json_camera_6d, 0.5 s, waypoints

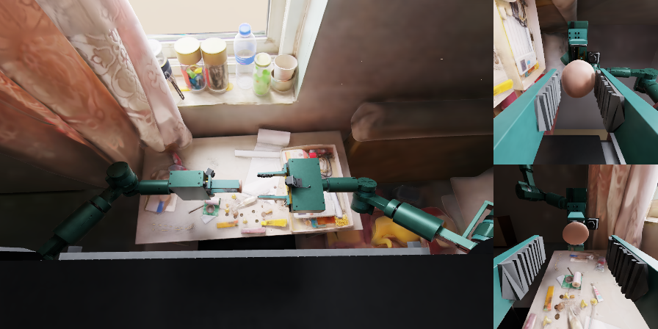R 45 61 669, -100 1 0, -1 -93 37, 58. L -34 62 670, 100 -1 0, 0 -37 -93, 32. Base. Head 0 68. Camera 856, 0 -37 -93
{"right": {"position": [0.045, 0.061, 0.669], "rotation": [-0.001, -0.368, -0.930, -0.015, -0.930, 0.368], "gripper": 0.058}, "left": {"position": [-0.034, 0.062, 0.670], "rotation": [-0.015, -0.929, 0.369, -0.001, -0.369, -0.929], "gripper": 0.032}, "base": [0.000, 0.000, 0.000], "head": [0.000, 1.187]}

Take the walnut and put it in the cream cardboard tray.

{"right": {"position": [-0.005, 0.061, 0.672], "rotation": [-0.001, -0.368, -0.930, -0.011, -0.930, 0.368], "gripper": 0.057}, "left": {"position": [-0.034, 0.062, 0.670], "rotation": [-0.015, -0.929, 0.369, -0.001, -0.369, -0.929], "gripper": 0.028}, "base": [0.000, 0.000, 0.000], "head": [0.000, 1.186]}
